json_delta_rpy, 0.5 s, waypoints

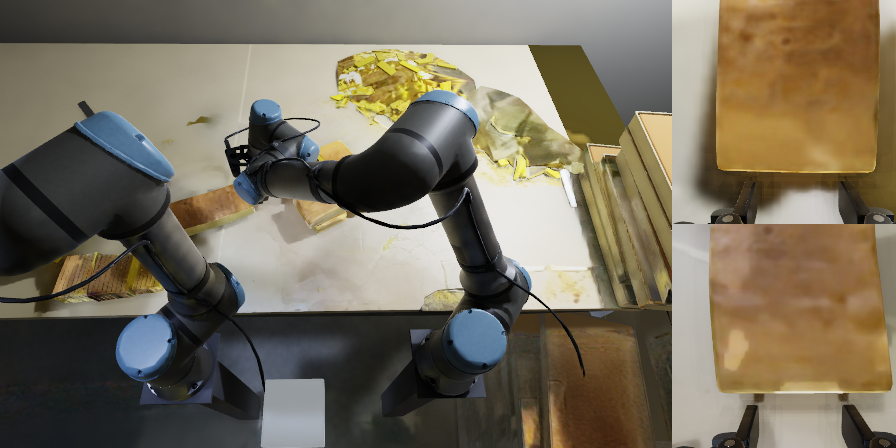R 494 180 25, -9 24 -97, 94 35 0, 58. L 384 469 28, 9 -23 -97, -93 -36 0, 58. Camera -187 -28 988, 51 -3 -86, -2 -100 2

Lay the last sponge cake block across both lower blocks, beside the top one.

{"right": {"position": {"x": -1.0, "y": -0.1, "z": -7.1}, "grip": 0.67}, "left": {"position": {"x": -0.4, "y": -1.3, "z": -6.8}, "rotation": {"roll": -0.1, "pitch": 0.0, "yaw": -0.1}}}
